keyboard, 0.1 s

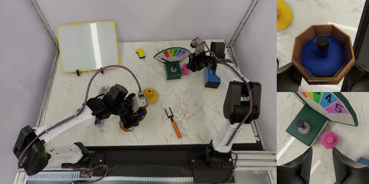R 260 836 652, -51 56 65, 78 -2 63, 38. L -40 828 343, 69 71 16, 25 -3 -97, 74. Camera 963, -3 87 50, 100 3 0

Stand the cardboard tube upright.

L> d3 f1 s1 i1 l3 x41
